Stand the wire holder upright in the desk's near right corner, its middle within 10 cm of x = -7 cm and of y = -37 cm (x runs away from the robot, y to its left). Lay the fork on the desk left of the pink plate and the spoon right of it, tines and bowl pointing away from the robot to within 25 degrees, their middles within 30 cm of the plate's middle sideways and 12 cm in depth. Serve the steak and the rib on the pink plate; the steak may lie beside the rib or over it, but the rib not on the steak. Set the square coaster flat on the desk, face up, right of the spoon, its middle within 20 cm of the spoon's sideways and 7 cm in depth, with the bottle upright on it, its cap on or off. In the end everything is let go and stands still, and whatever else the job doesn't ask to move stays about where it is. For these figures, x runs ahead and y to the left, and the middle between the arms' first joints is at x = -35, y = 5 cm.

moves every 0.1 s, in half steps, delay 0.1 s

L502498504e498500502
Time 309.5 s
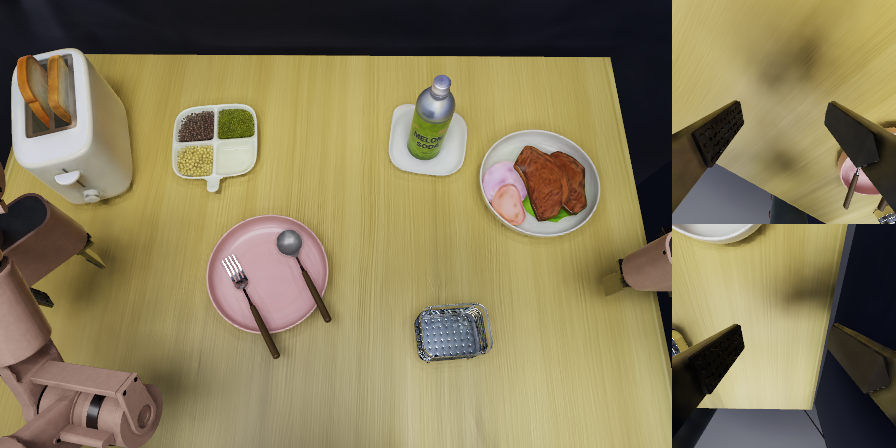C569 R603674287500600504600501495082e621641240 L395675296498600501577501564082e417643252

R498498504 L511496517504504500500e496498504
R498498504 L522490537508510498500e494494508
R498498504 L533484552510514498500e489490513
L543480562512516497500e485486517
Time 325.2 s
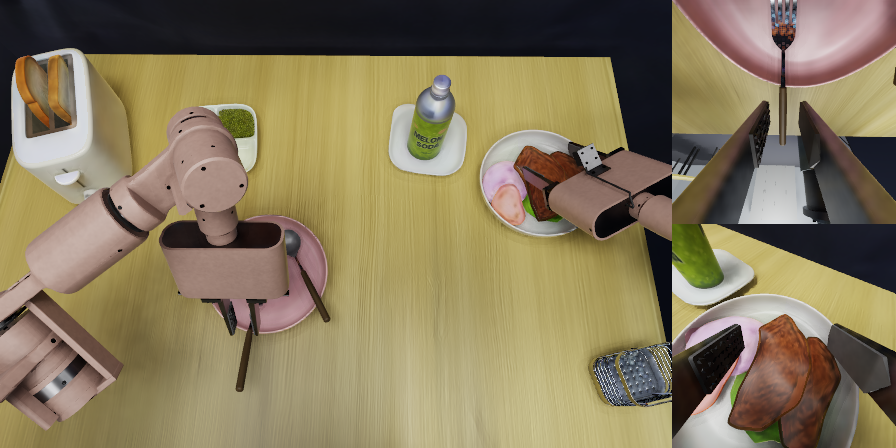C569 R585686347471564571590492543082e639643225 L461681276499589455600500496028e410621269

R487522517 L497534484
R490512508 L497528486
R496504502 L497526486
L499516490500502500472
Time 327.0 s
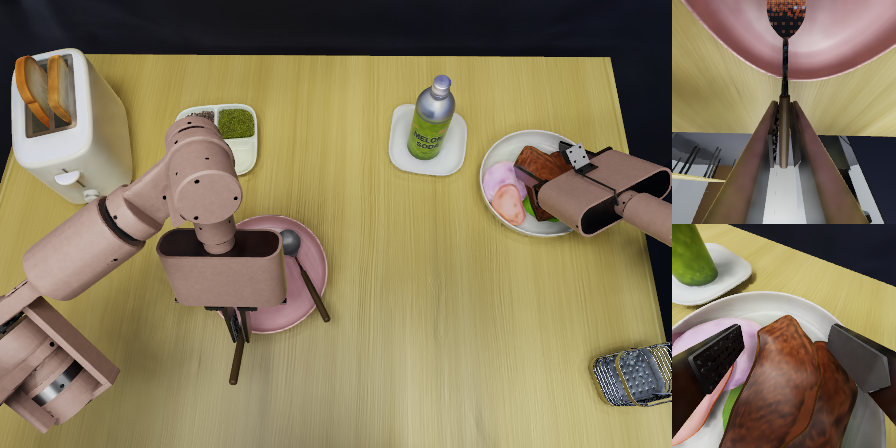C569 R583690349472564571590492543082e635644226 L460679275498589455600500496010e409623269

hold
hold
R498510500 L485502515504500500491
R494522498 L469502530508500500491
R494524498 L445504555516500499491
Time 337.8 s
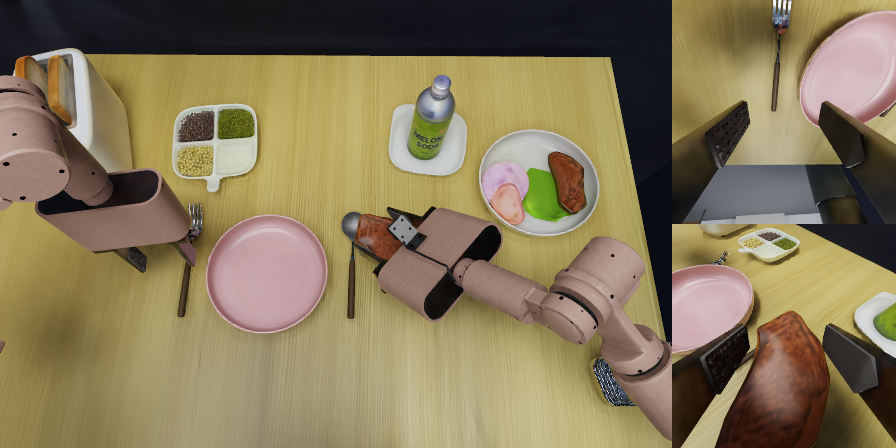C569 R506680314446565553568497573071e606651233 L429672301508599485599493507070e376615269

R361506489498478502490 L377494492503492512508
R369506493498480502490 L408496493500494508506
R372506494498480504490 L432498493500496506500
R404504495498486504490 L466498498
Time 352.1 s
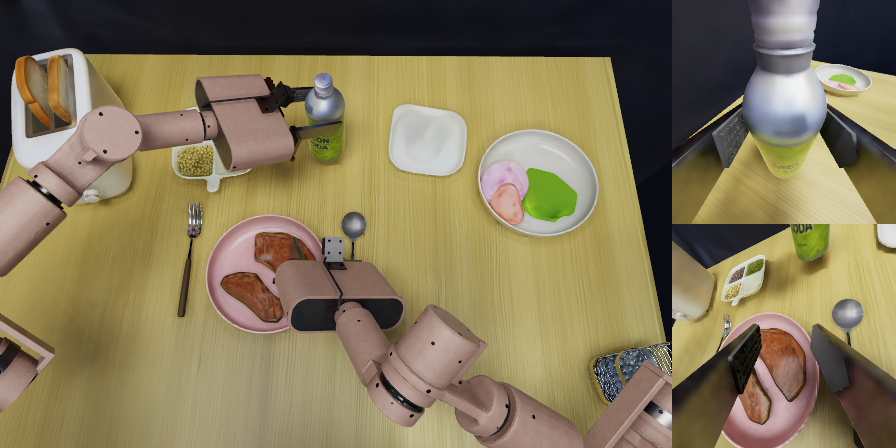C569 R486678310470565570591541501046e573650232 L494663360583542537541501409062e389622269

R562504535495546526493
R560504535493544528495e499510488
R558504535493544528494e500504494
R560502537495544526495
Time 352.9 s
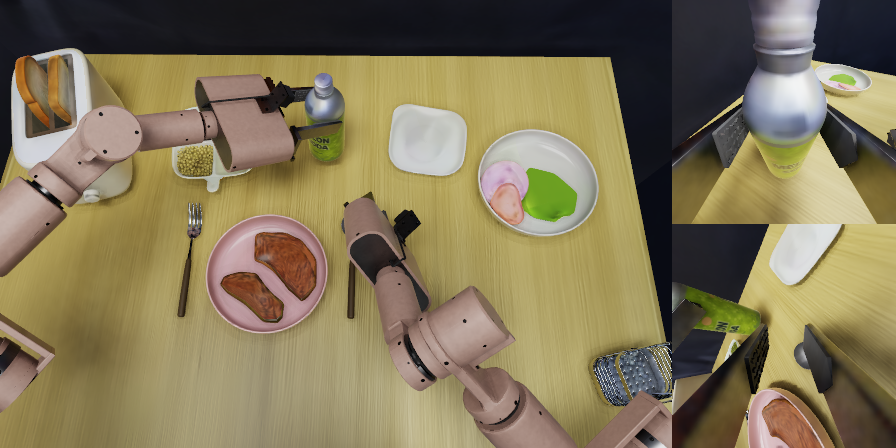C569 R511679325495564577548569446031e568654225 L494663360583542537541501409062e389622269

R558498537495544526493
R560500537495546526495
R558502535493544528492
R556504535493544528493e498476532
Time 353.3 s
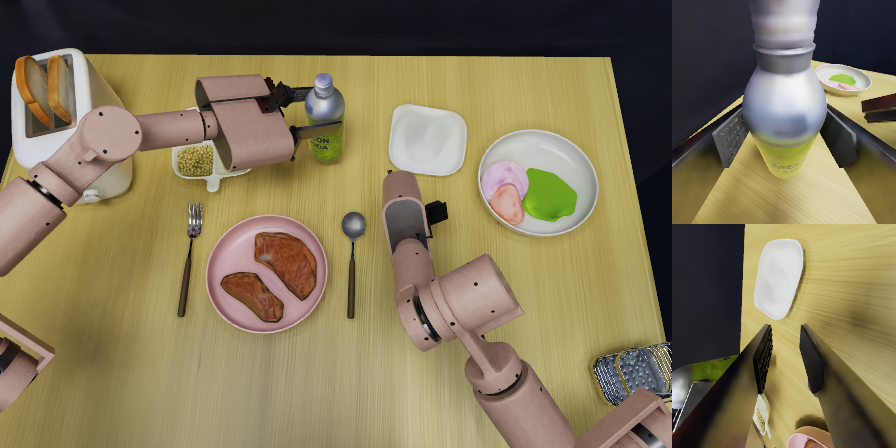C569 R523679333507567574512573433024e566651228 L494663360583542537541501409062e389622269

R546524536495534520500e512478535
R536540538499522510500
R523550529498512506500
R509548522
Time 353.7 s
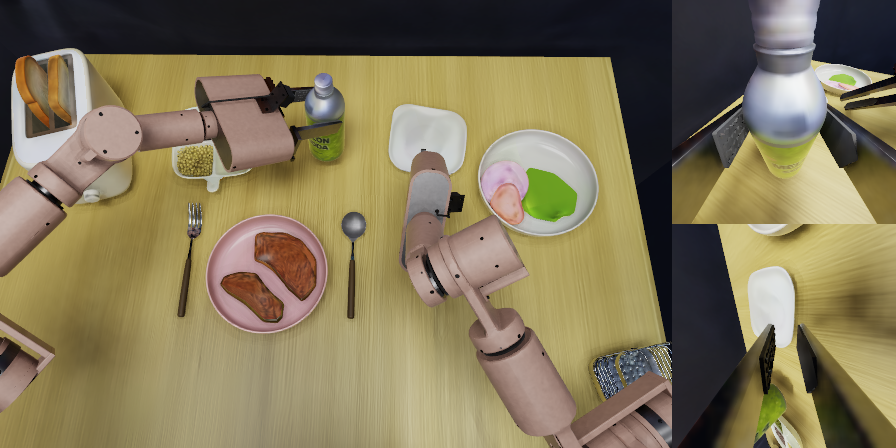C569 R532686341514571569487571431020e566648233 L494663360583542537541501409062e389622269

R503528512e517494513
R502508504e515494513
R504498502
hold
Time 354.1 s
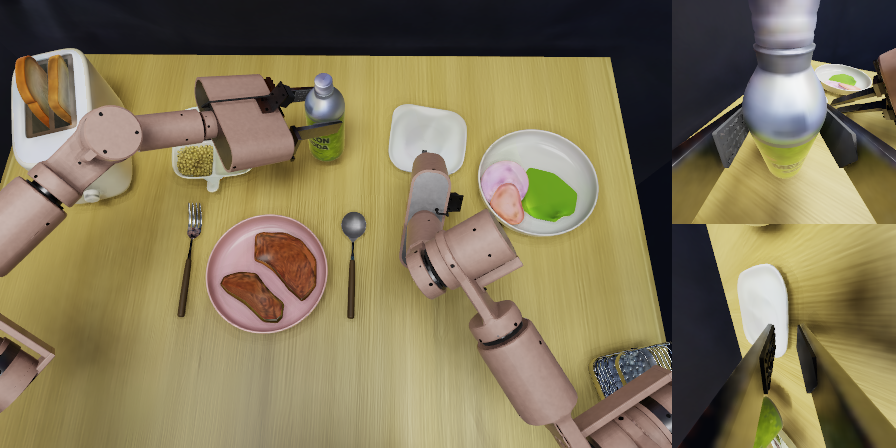C569 R532690342513571569486571431020e568647234 L494663360583542537541501409062e389622269

hold
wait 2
R502512510
R507522520
R507522520500502500500
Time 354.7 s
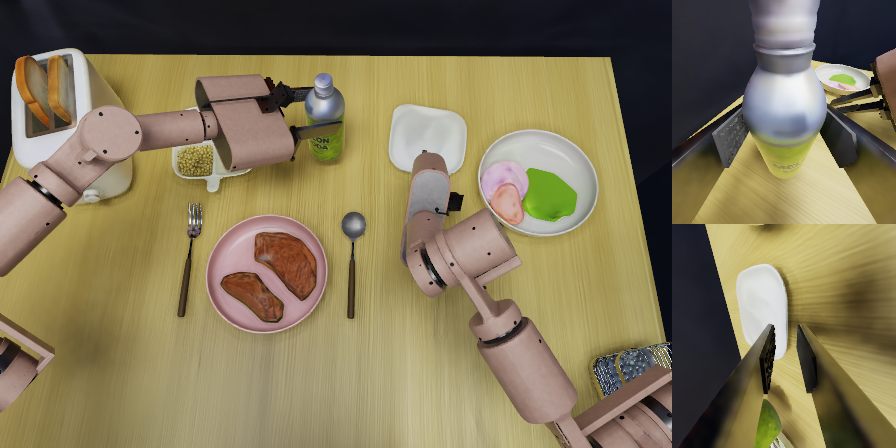C569 R533691343514571569486570430020e568647234 L494663360583542537541501409062e389622269

R507518516
R505514514e515486519
R503512514e517484523
R507506520
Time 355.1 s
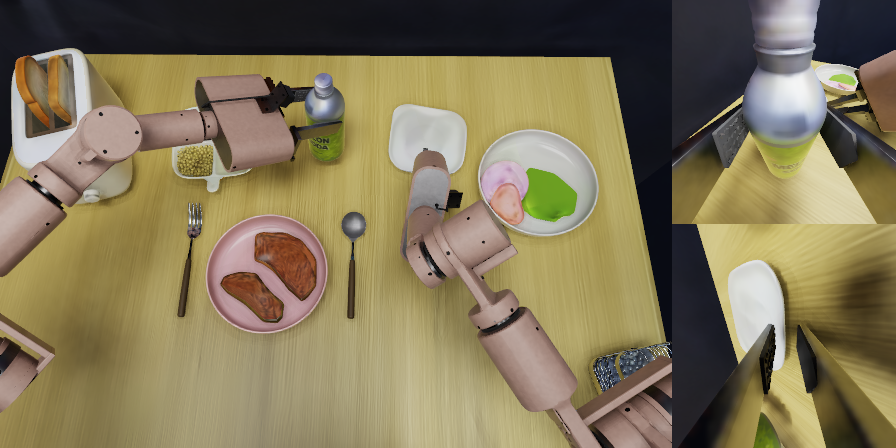C569 R534696347514571569485570430020e569645237 L494663360583542537541501409062e389622269

R505502520
R503500512500500500481
R500500504500500500481
R498500500500500500492
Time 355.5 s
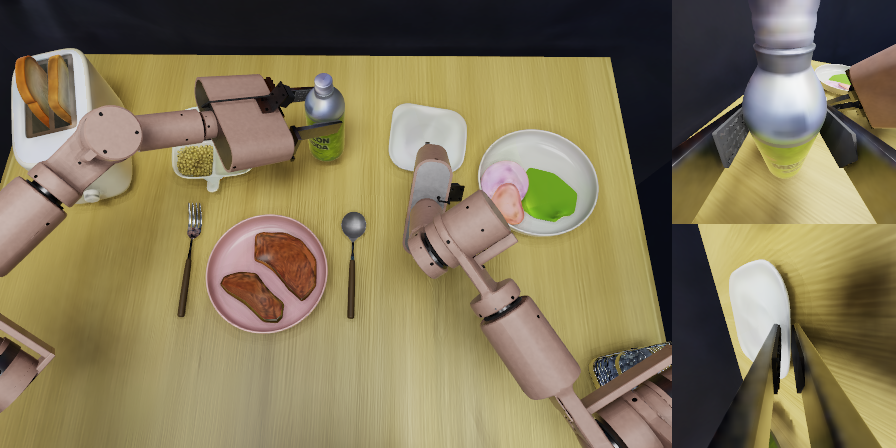C569 R535696349514571569486570430009e570643239 L494663360583542537541501409062e389622269

R500500500500500500493
R500500500500500500493
R500492500506500498493
R500486500512500497493
R500484500514500497493e518510495
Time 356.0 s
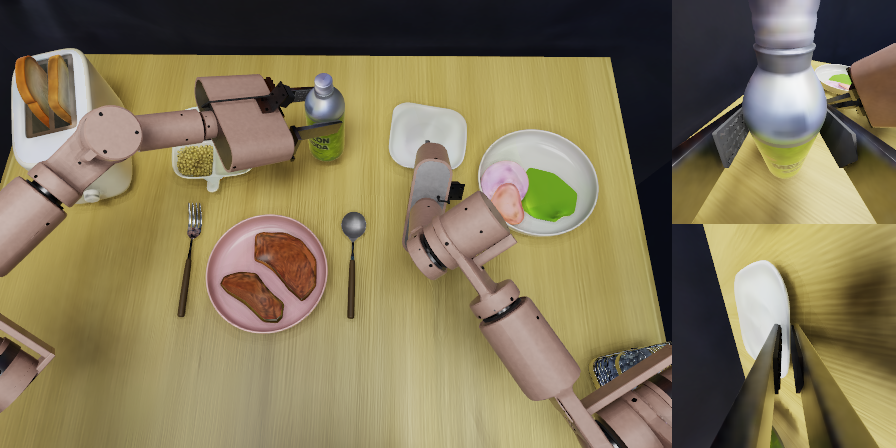C569 R535694350515569571486573433008e570644239 L494663360583542537541501409062e389622269

R500484500514500497494e520508497
R502488502508498496495
R502496502
hold
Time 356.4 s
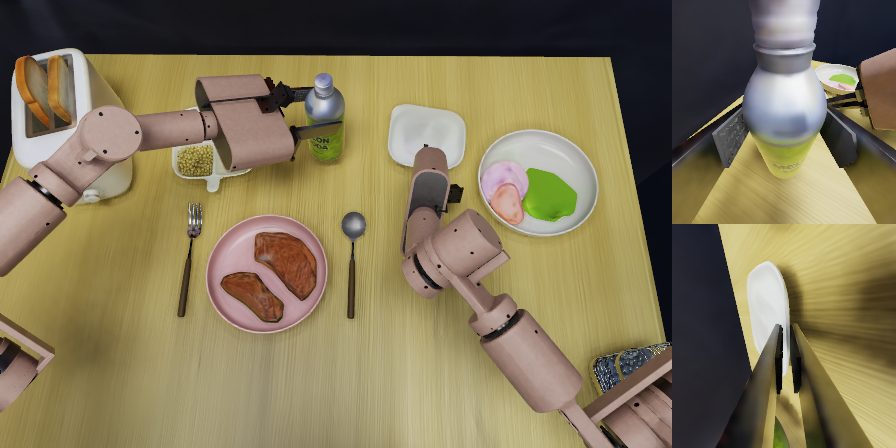C569 R534692349515564576487577438006e573646237 L494663360583542537541501409062e389622269

hold
R505500482500490500495
R510498465500478500495
R519500441500462502496
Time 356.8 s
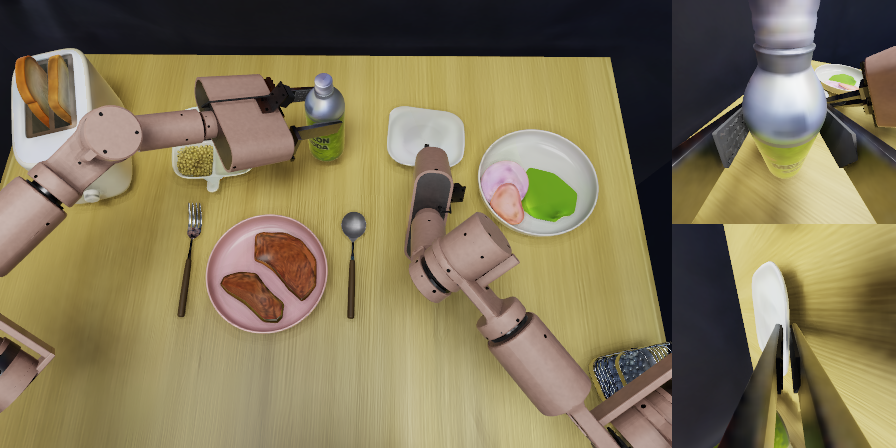C569 R534691348511563577491578438005e579647236 L494663360583542537541501409062e389622269

R528506420498450500496
R538508414498446498496
R536506414498444498496
R536506418498444500496
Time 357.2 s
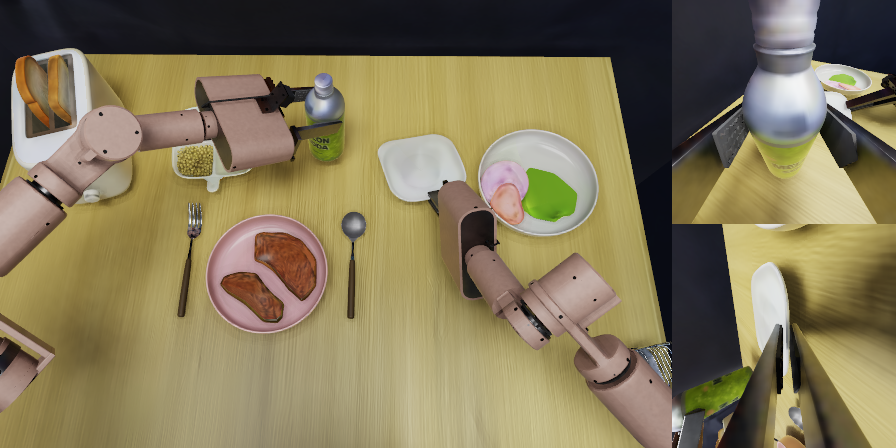C569 R538691332482564575515577438005e608652229 L494663360583542537541501409062e389622269

R536506422498446500496
R534504426498446500496
R534504428498446498496
R533502432498448500496
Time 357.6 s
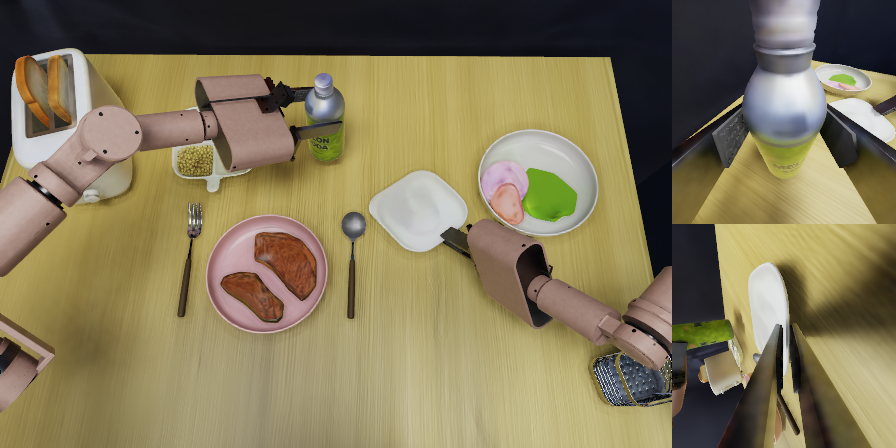C569 R541692314452564560540577450005e639641225 L494663360583542537541501409062e389622269

R527498439500448502496
R525500439498448500496
R519500439496448502496
R513500445494456502496
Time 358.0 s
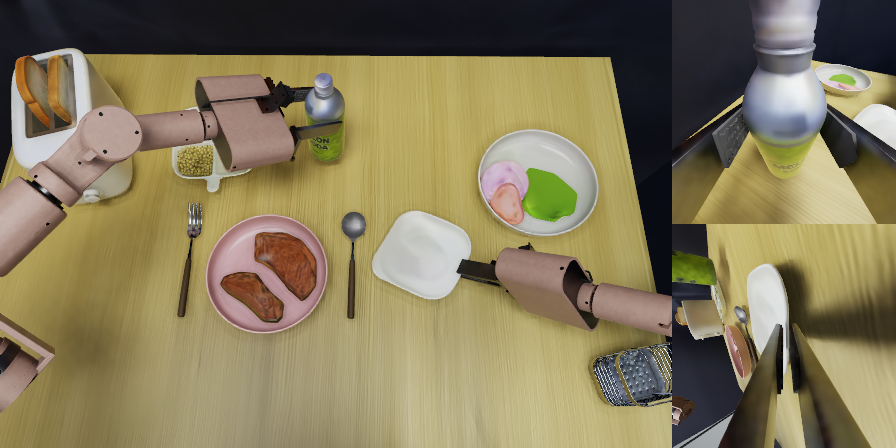C569 R546692300433565536558576472005e653628224 L494663360583542537541501409062e389622269

R510500455494462502496
R505510472496476494496
R501518488494492490496
R500514494500494492514
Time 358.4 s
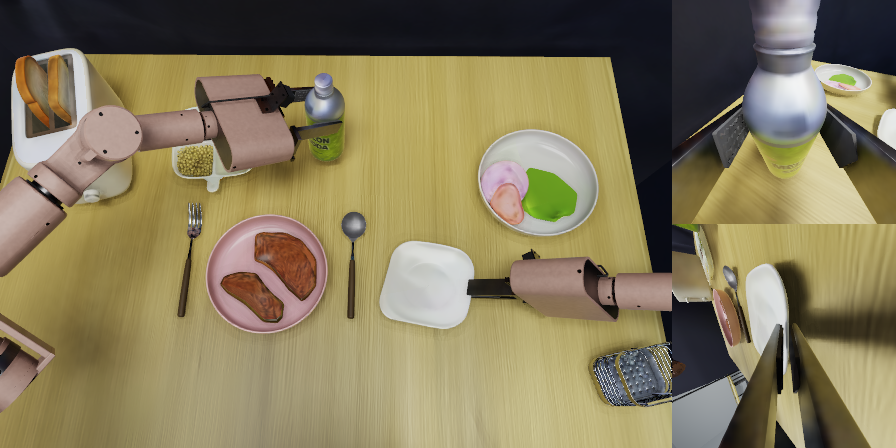C569 R548693292428567517565574483005e653627224 L494663360583542537541501409062e389622269

R500506498500498498514
R500502500500500500507
hold
hold
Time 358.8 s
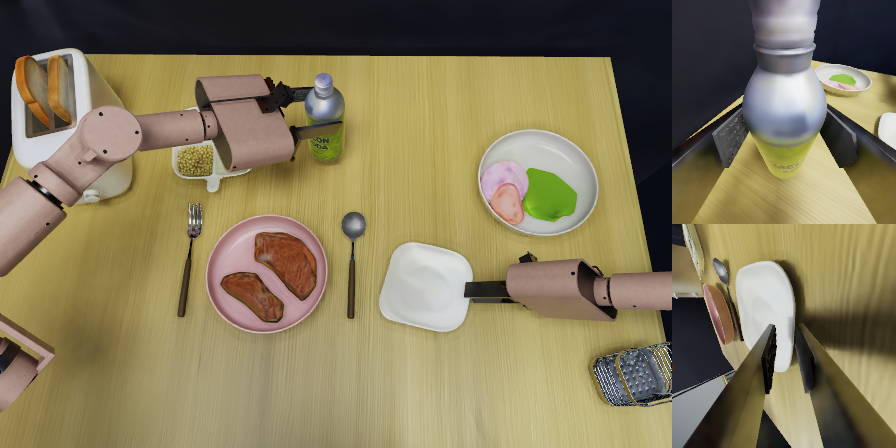C569 R548694291429568516566573484018e652626225 L494663360583542537541501409062e389622269

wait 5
R516484497 L511500481
R532468494 L524500463500502500490
R543450514500500500516 L539504436502506502490
R546438534500500500516 L548504417502506502490
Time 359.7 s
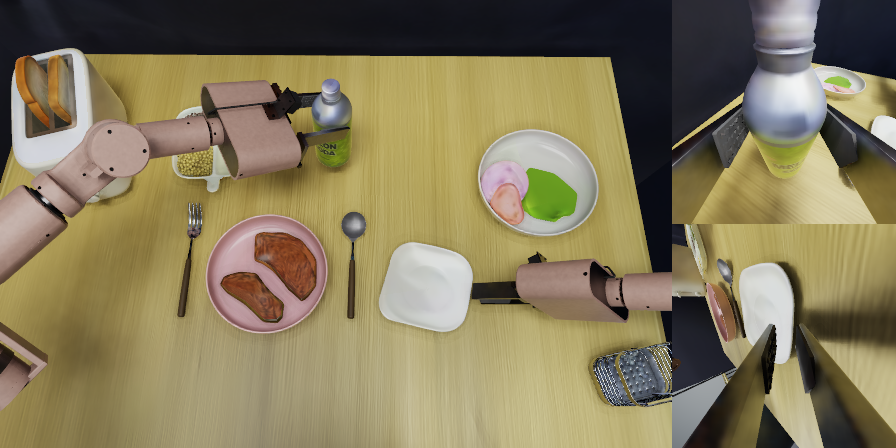C569 R551690291429568516566573484023e654624225 L498662355584541536540500408062e387623268

R547422556500502500530 L552508409502506502490e485540477
R551410568500502500525 L551506407504508502490e500558468
R539426556502500500520 L552506411504506502490
R528444541502500500512 L557504405502506500490
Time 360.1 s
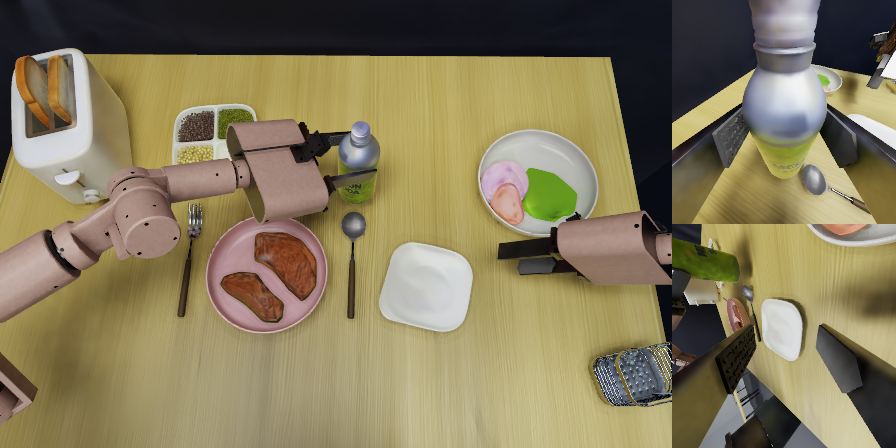C569 R561675302429568516566573484062e656617228 L508663337584542534537500407062e384631263

R513470521 L557504405502508500490e536574452
R502492506 L557506405502506500490e551582443
L557504407500504500490
L561502403500506500490
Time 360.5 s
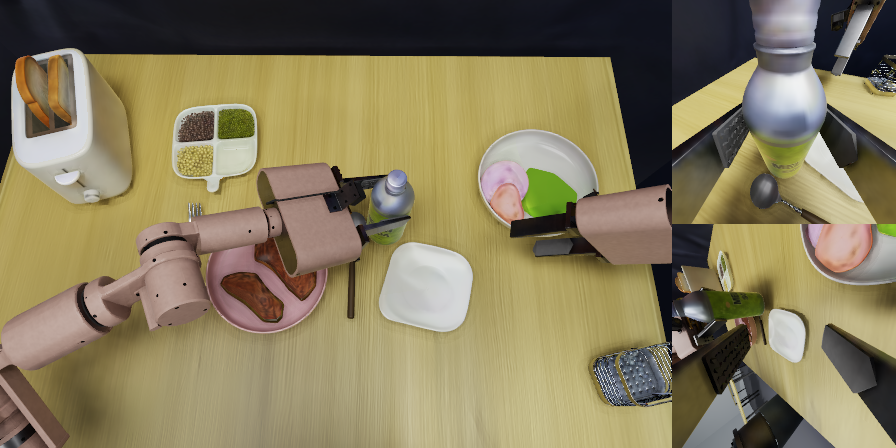C569 R564670305429568516566573484070e656615230 L520664318585542531534501406062e391644255

L559502407500506500490e561560441
L556502411500506498490e565560435
L545506432
L530516452
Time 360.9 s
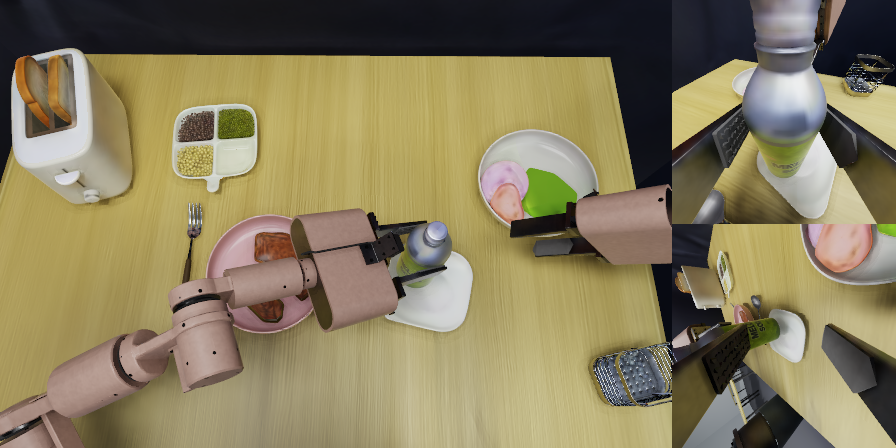C569 R564670305429568516566573484070e656615230 L532665299587541527530501405062e401655244

L513526477
L506530492
L502526498e515514475
L500518498e517514475
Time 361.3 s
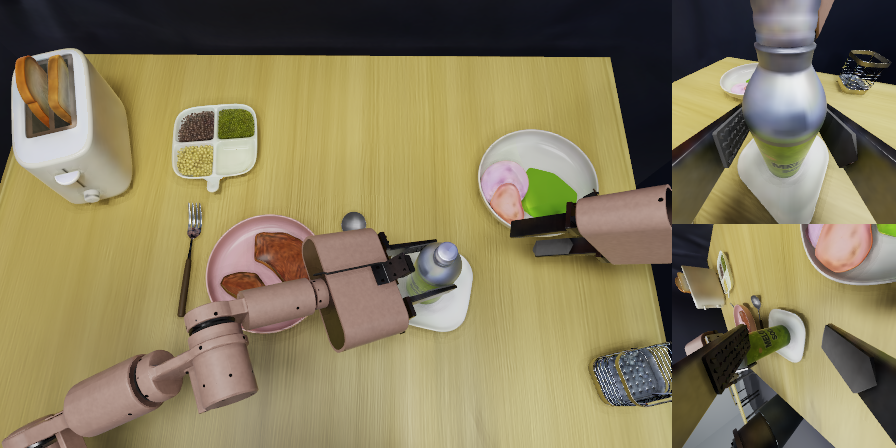C569 R564670305429568516566573484070e656615230 L533670296587541527530501404062e404658239

L502508498498500500521
L500504500498502500521
L500502500500502500509
Le504502496
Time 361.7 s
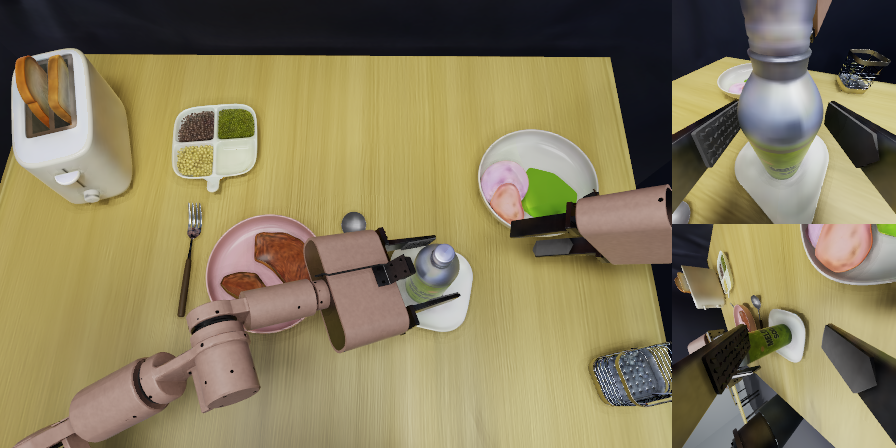C569 R564670305429568516566573484070e656615230 L534670296587541526529500404082e405659237

hold
hold
hold
hold
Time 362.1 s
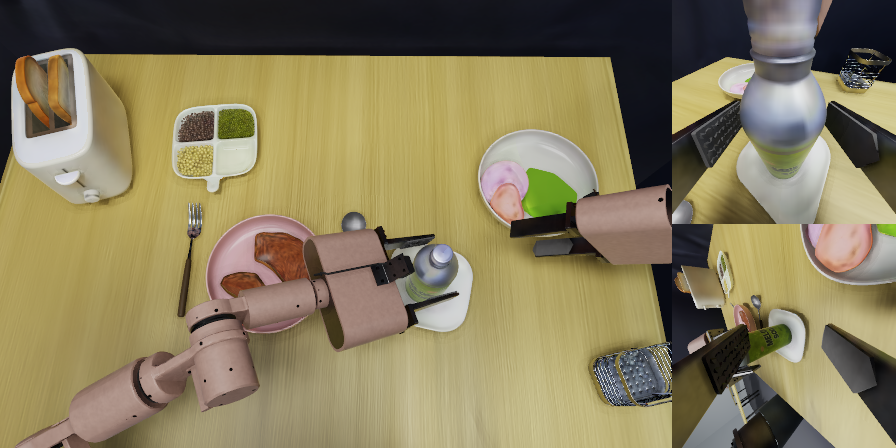C569 R564670305429568516566573484070e656615230 L534670296587541527529501404082e404660236

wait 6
L484496495
L467496490
L445494487
L429490488
L422482508e442500495
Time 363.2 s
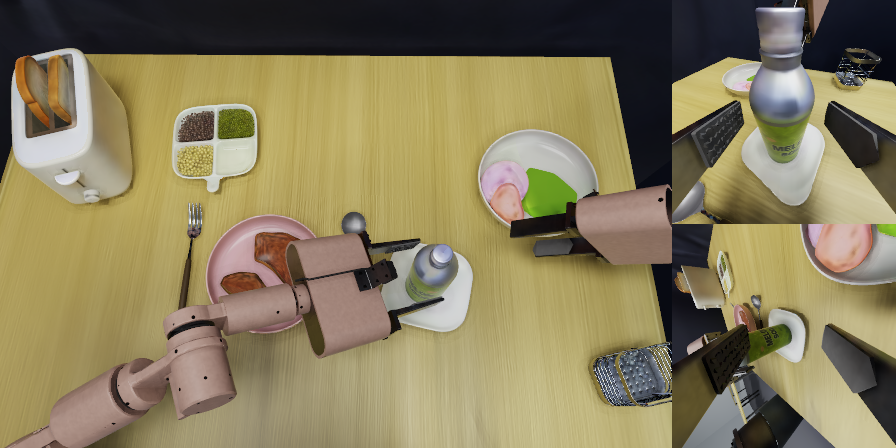C569 R564670305429568516566573484070e656615230 L524668293588540526528501404082e397660236

L423476526e442488511
L432466545
L439462559
L455468552
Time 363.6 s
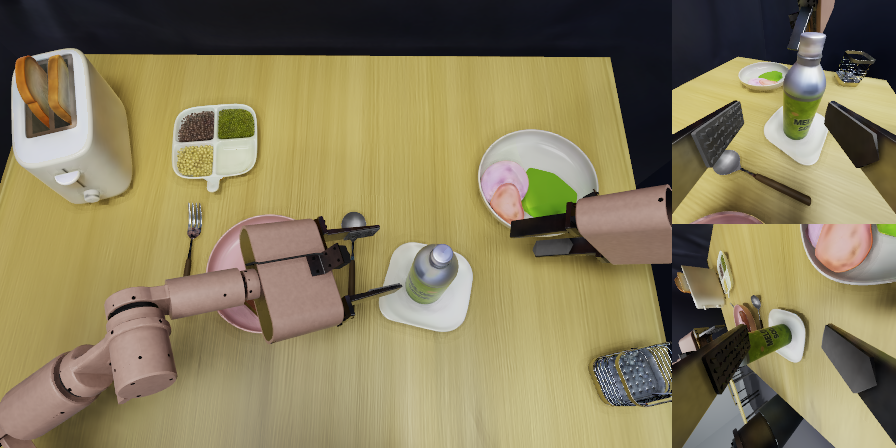C569 R564670305429568516566573484070e656615230 L512663299588541526528500404082e387657238

L468478538
L485488519
L494496506
hold
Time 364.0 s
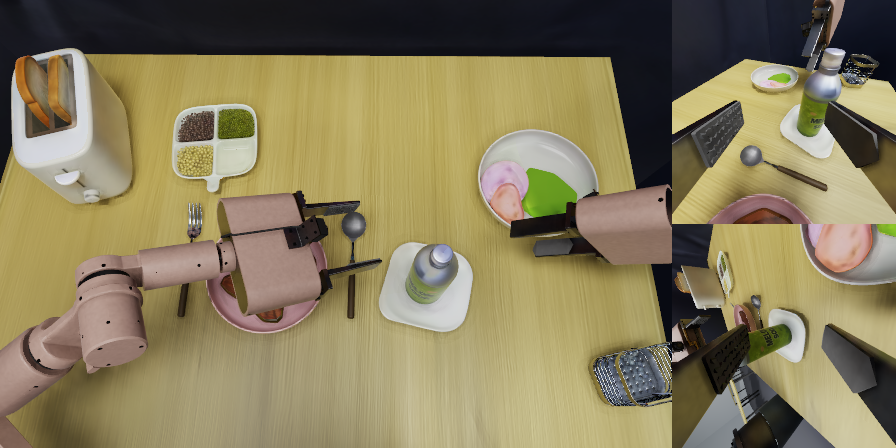C569 R564670305429568516566573484070e656615230 L506659305587541526529500404082e382652243

hold
hold
hold
hold
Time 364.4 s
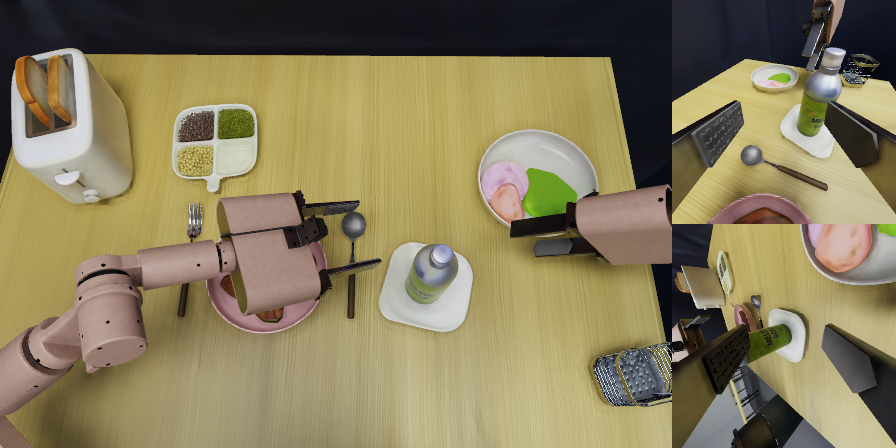C569 R564670305429568516566573484070e656615230 L506659306587541526529500404082e382652244

hold
hold
hold
hold
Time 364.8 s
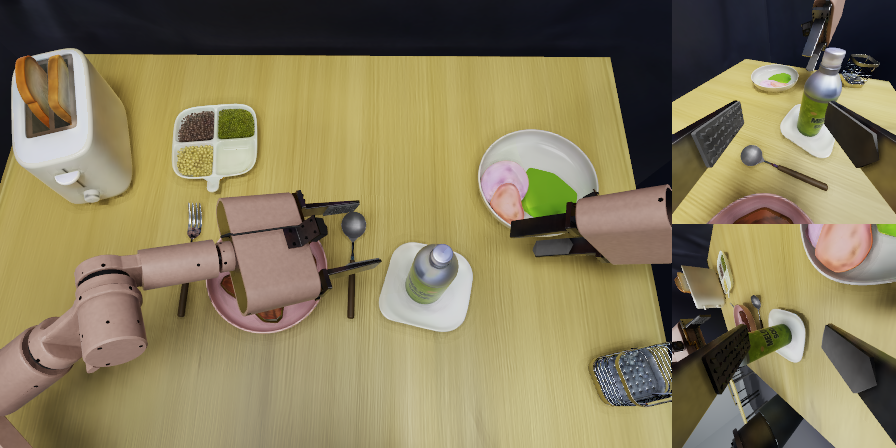C569 R564670305429568516566573484070e656615230 L506659306587541526529501404082e382652244

hold
hold
hold
hold
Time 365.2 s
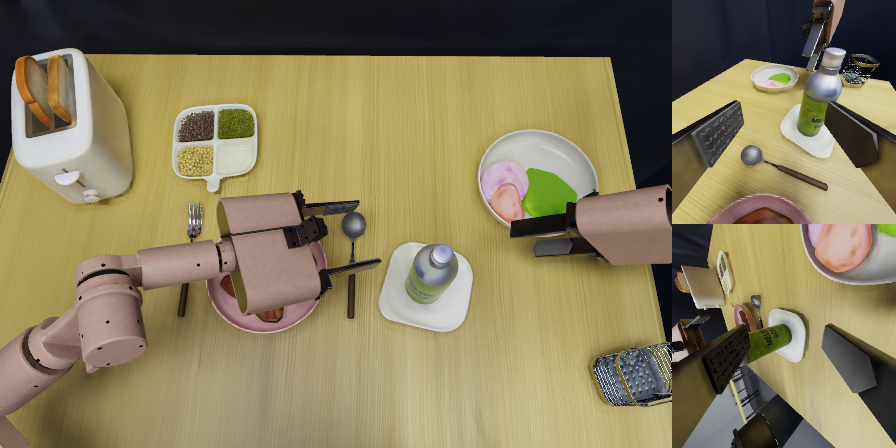C569 R564670305429568516566573484070e656615230 L506659306587541526529501404082e382652244

done
